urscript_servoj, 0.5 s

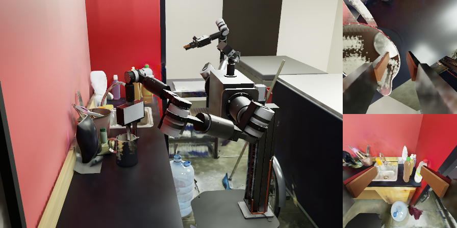R joints 140 32 -47 -115 127 93 43, 173 -534 415, 93 2 -36, 2 -100 -1, 74. L joints -25 71 6 -77 -113 97 -15, 552 298 125, 0 -1 -100, -70 -72 1, 30. Camera 512 1775 774, -9 -93 -34, -99 10 0
servoj([2.4468, 0.5632, -0.8275, -2.0048, 2.2136, 1.6219, 0.7590]) # right
rq_move(0) # right
servoj([-0.4397, 1.2447, 0.1038, -1.3493, -1.9750, 1.6945, -0.2584]) # left
rq_move(152) # left

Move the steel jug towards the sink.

servoj([-0.4313, 1.2456, 0.1103, -1.3576, -1.9666, 1.6880, -0.2620]) # left
rq_move(255) # left
